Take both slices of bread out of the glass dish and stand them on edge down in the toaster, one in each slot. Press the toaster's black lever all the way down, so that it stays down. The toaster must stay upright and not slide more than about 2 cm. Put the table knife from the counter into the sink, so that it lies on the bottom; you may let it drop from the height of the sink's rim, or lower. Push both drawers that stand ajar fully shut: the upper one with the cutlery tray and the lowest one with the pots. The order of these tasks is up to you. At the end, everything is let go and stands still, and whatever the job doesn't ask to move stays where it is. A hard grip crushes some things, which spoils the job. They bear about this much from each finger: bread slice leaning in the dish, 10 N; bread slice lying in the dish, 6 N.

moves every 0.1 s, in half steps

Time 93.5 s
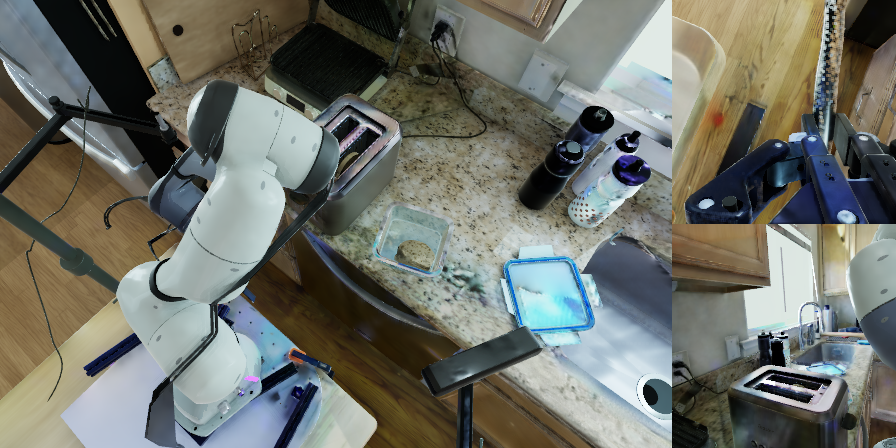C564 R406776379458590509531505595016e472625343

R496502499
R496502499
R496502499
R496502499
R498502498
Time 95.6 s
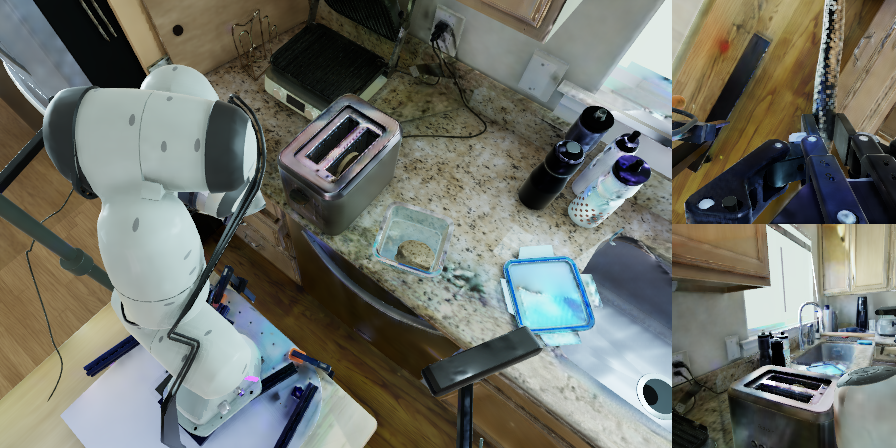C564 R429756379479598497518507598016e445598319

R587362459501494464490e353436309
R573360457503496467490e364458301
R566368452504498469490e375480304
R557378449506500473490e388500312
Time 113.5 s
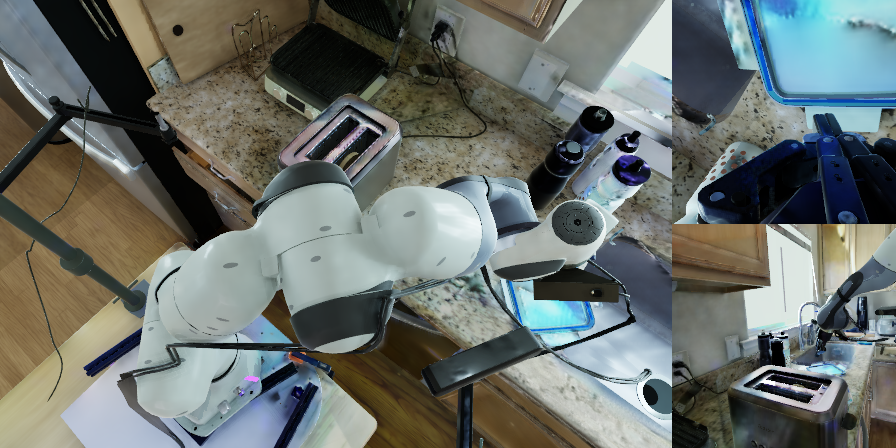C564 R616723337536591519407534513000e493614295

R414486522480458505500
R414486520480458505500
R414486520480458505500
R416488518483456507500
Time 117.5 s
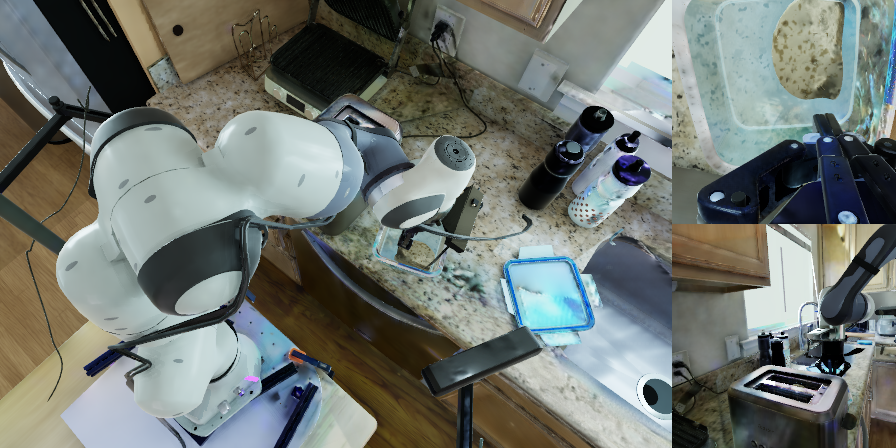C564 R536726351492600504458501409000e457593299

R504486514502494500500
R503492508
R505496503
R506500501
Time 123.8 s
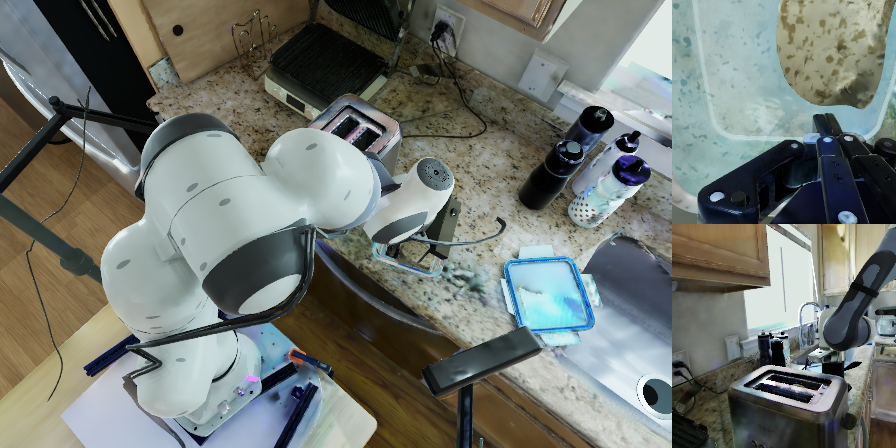C564 R529743354489599505466501406000e469598300

R507510503
R507510503
R507508503
R507508505
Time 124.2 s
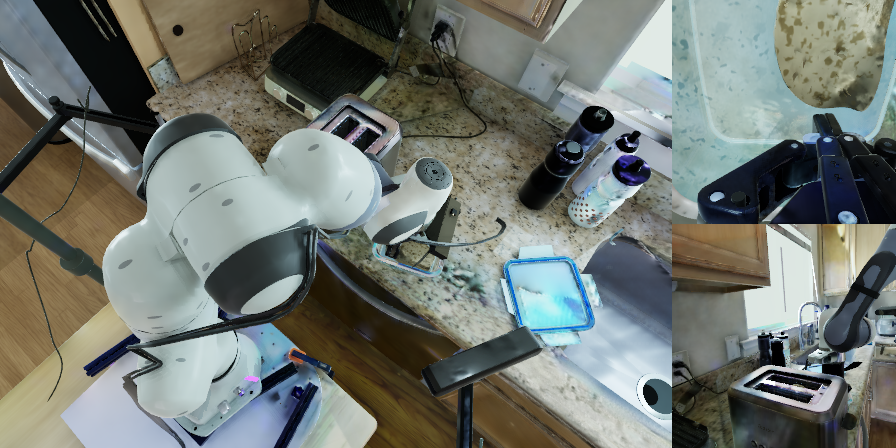C564 R530744354490599504465500406000e470598300

R507506505
R505502505
R505500503
hold
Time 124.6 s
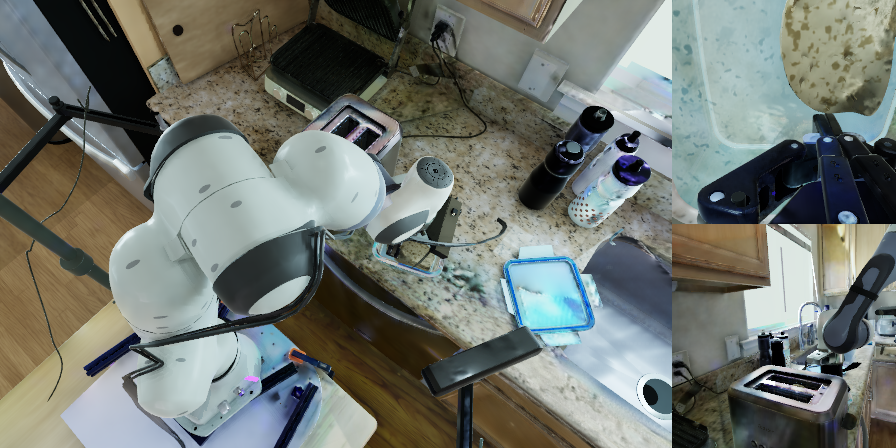C564 R530745355490599504465500406000e471599300

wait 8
R501498496
R505498495
R509498493
R511498492
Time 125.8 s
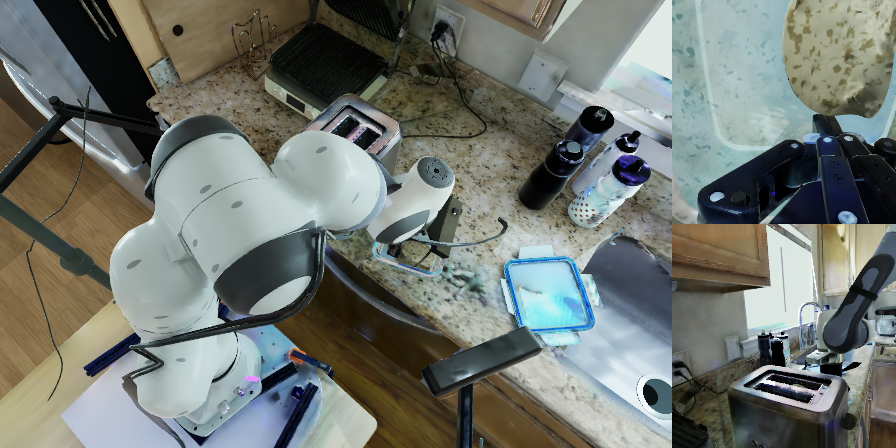C564 R531745354490599504465500406000e471599300

R511496492
R509496495
R509480495
R507464495
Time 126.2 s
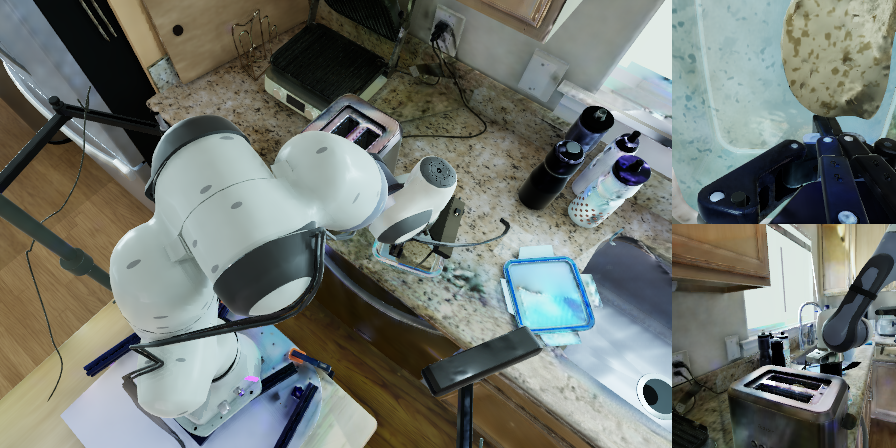C564 R532744354490599503464500407000e471599300

R511444492
R513428492
R519416489
R523412489
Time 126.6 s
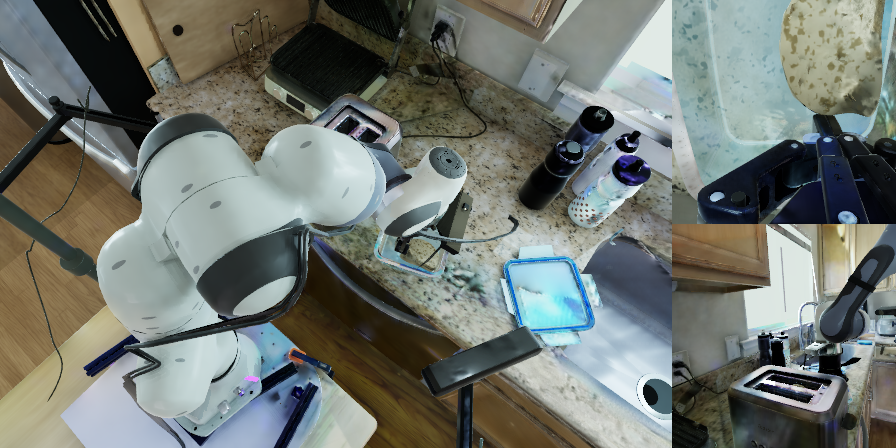C564 R534738353490599502463498407000e468597299

R530418486
R538424482506498501500
R546438481506498501500
R552446480506496501500
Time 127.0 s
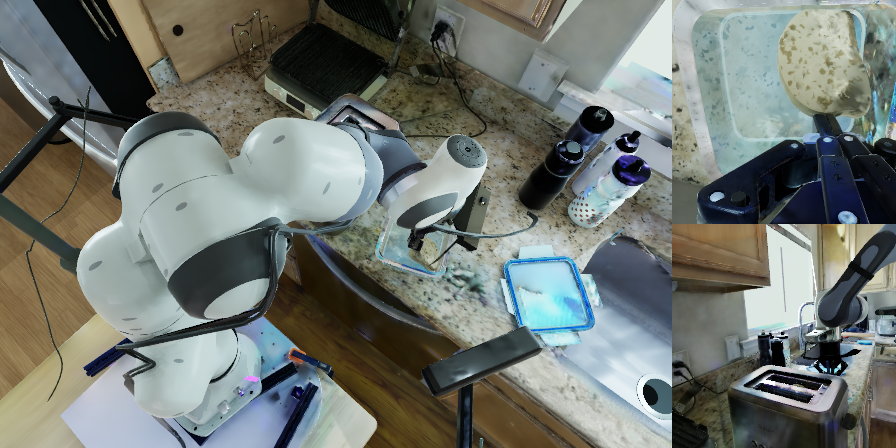C564 R541727350491600501463498407000e463595298

R556460480507496503500
R559468477507496503500
R562480479507496503500
R558490484507494503500
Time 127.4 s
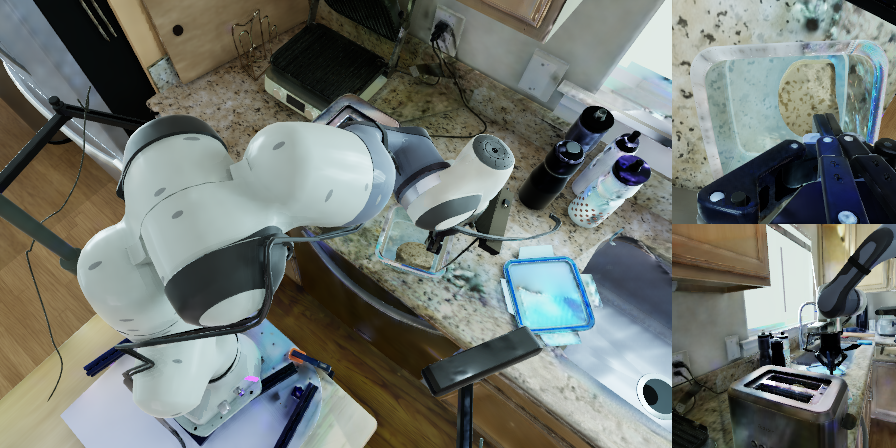C564 R550721346492600502462499408000e464595297

R549500491505494503500
R540498494505492505500
R536492495505492503500
R528476498505492503500
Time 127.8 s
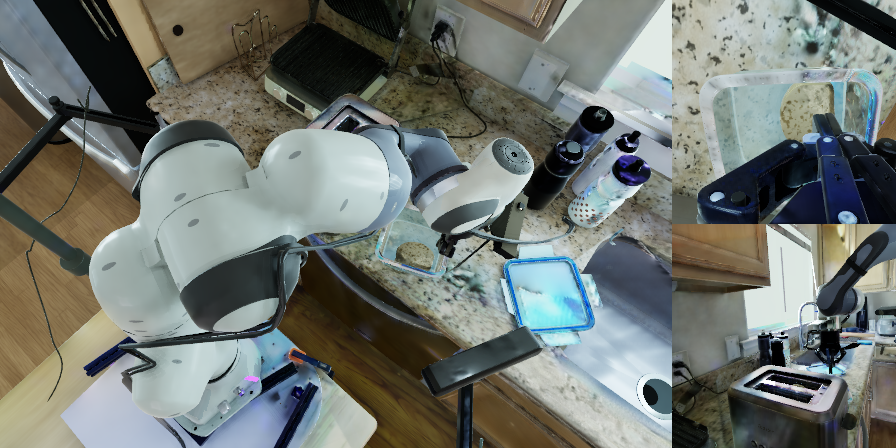C564 R555720344491600503462499408000e468597296

R522464497505494503500
R512470500499538504540
R506480501495582505540
R501488504491620505538
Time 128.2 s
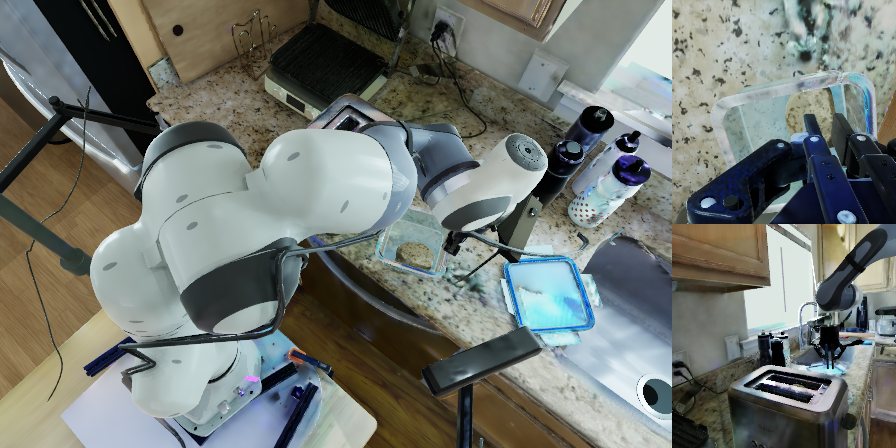C564 R558717343491600502441496420020e468597296

R497494507491636505526
R495494509491642505514
R494492511491646505500
R495492511493648505500
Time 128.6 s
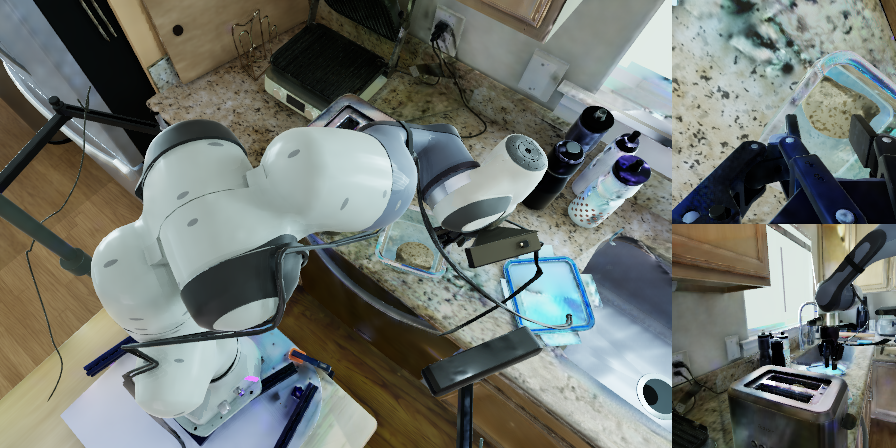C564 R558717343491600500402491481040e468597297

R496490513493648505500
R496490513499604504500
R496488515502558502500
R494488515506526501500
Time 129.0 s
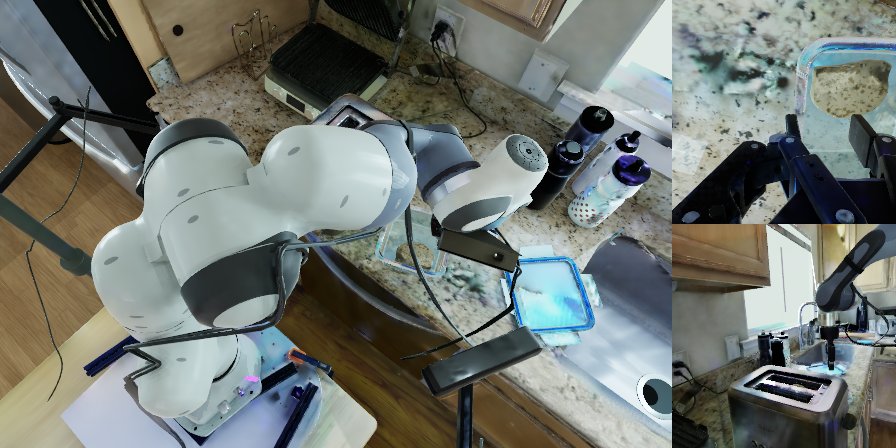C564 R558717342490600500405491531040e468597297

R494488513506512501500
R494488513508506501500
R494488513508504501500
R495490511
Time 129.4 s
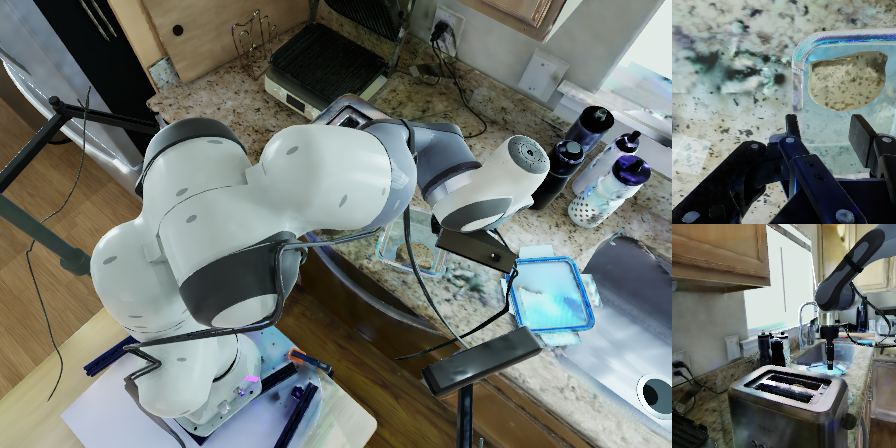C564 R558717344490599503407490536040e468597297

R497492507
R496496503
R496500499
R495504497
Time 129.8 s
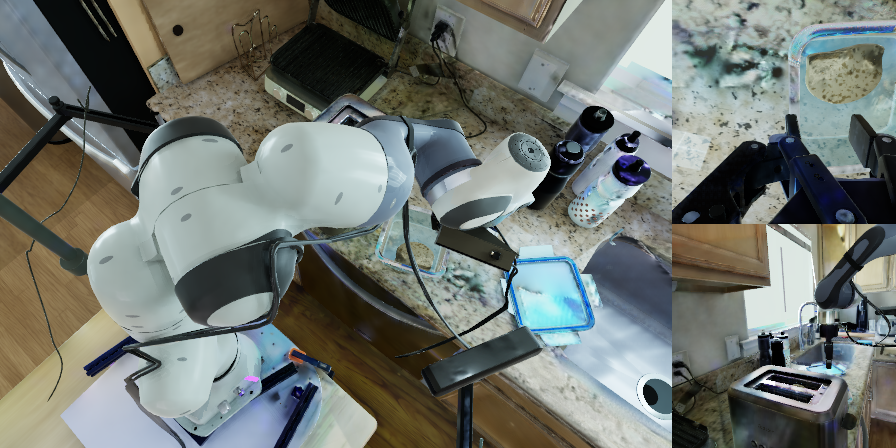C564 R558715345490599504408489537040e467596297

R495504497
R495504497
R497504496
hold
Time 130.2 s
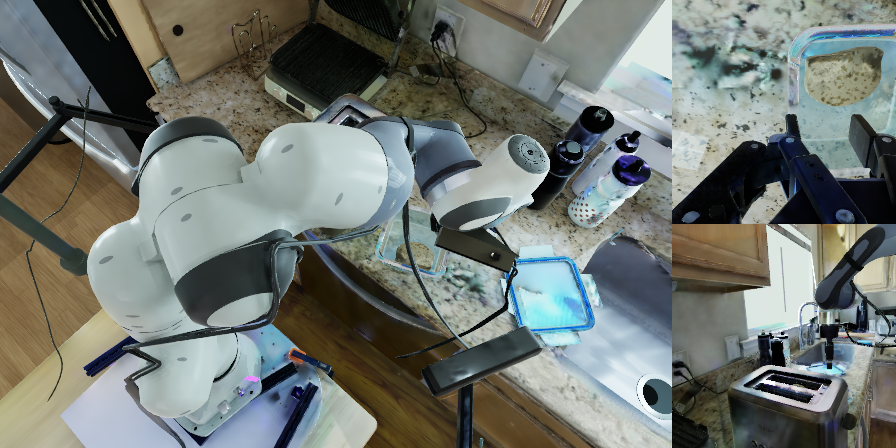C564 R557716344490599504407489536040e467596297

hold
hold
hold
hold
R496500503500490498460
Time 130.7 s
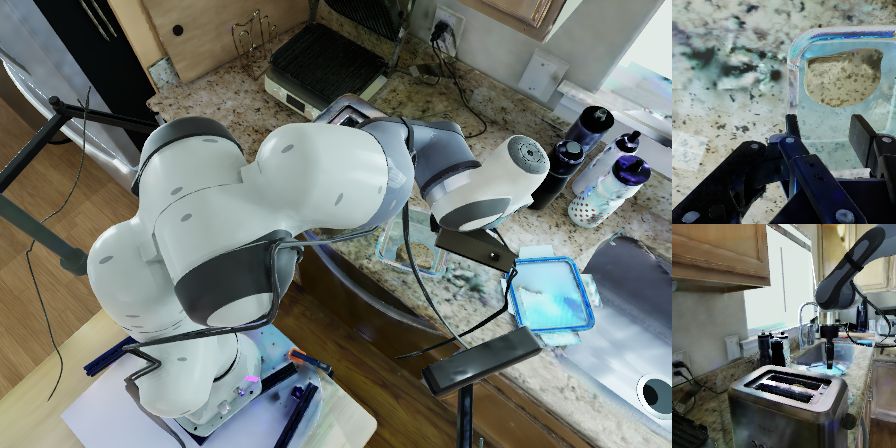C564 R557716344490599504407489535039e467596297

R488502504502480498460
R481506507504466497462
R471508510504456497477
R468510515504450497492
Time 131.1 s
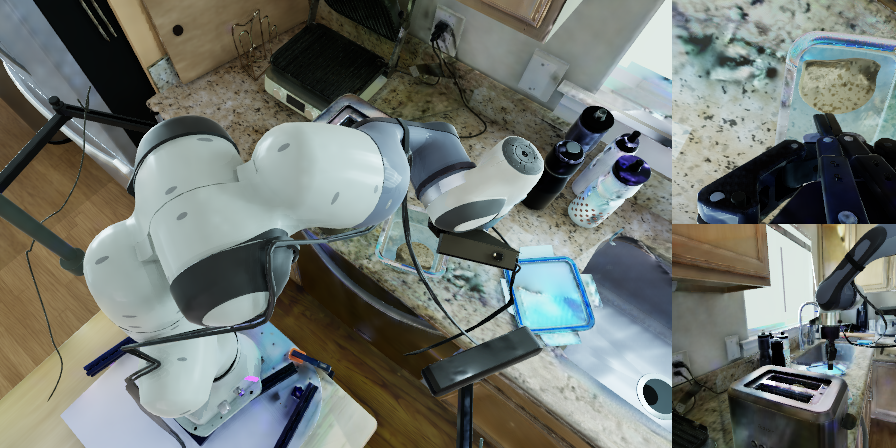C564 R555717344490599504402489518000e466596297

R464510515504448497500
R464508515506446497500
R466508515506446497500
R466508513506444497500
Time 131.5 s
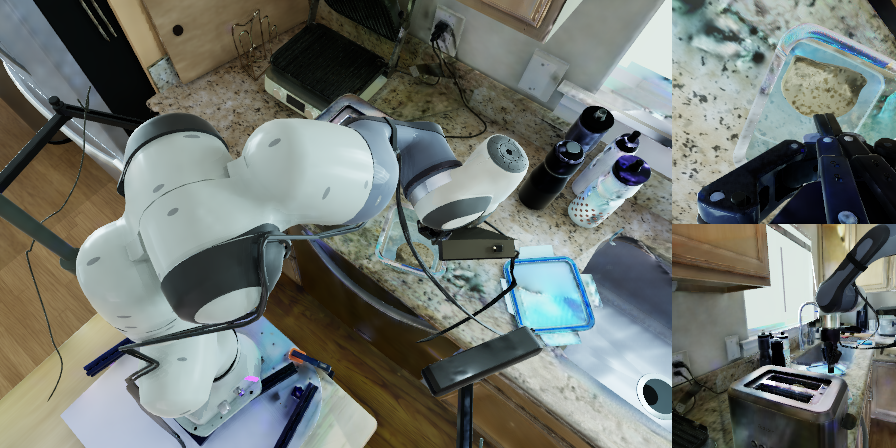C564 R550719346489599504401490490000e463595298

R466508513506444497500
R466508515506446497500
R466508515506446497500
R466508515506446497500
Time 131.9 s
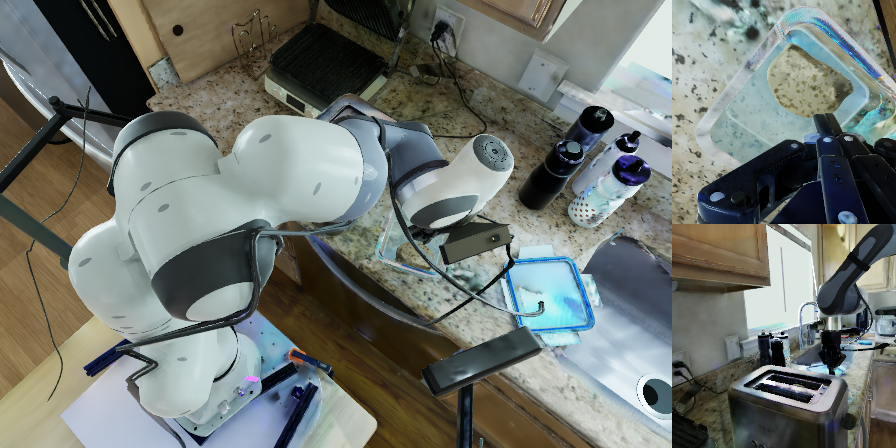C564 R545720347489599504408491462000e461594298

R466506515506444497500
R466506515505444495500
R466506515505444495500
R466506515505446495500
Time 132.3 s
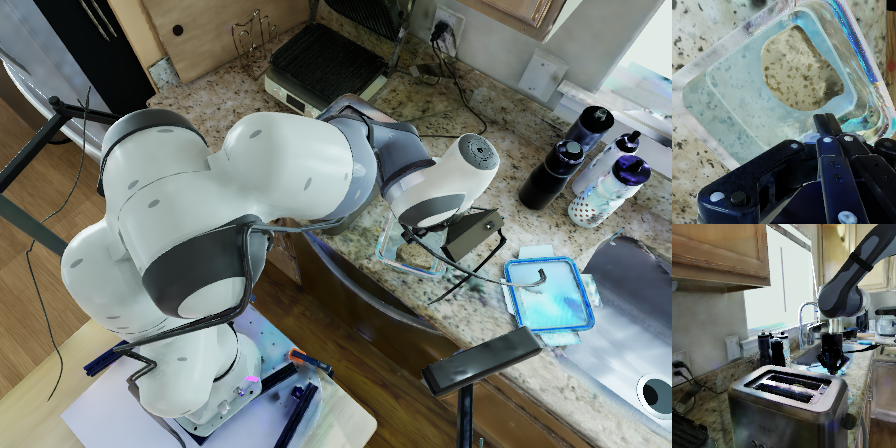C564 R540722349489599504423494437000e459594298

R464506515506446497500
R464506515506446497500
R468506517506448497500
R476504514504460497500
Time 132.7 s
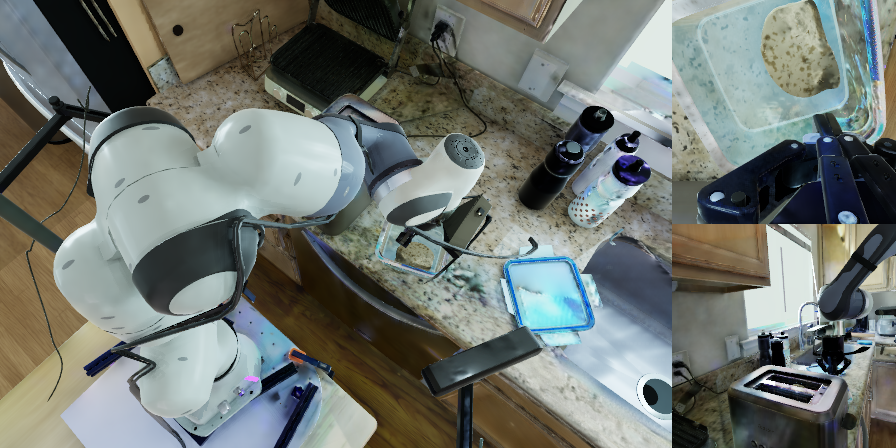C564 R536723350489599504443497418000e456593299

R480502513504468497500
R482500513502470498500
R482500513504470497500
R484500512502474498500
